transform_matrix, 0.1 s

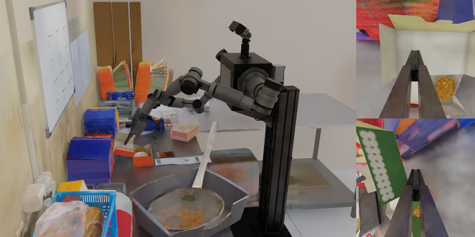R 601 -129 66, 46 65 -61, -5 -67 -74, 0. L 606 34 125, 52 -8 -85, 1 -99 10, 0. Camera 511 1777 885, -9 -93 -34, -100 10 0
right matrix: 0.888 -0.051 0.457 0.601 -0.371 -0.666 0.647 -0.129 0.271 -0.745 -0.610 0.066; gripper: 0.000
left matrix: 0.852 0.007 0.524 0.606 0.059 -0.995 -0.083 0.034 0.521 0.101 -0.848 0.125; gripper: 0.000

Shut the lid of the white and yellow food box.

right matrix: 0.888 -0.052 0.456 0.600 -0.372 -0.666 0.647 -0.129 0.270 -0.745 -0.611 0.066
left matrix: 0.848 0.006 0.530 0.591 0.057 -0.995 -0.080 0.052 0.527 0.099 -0.844 0.139
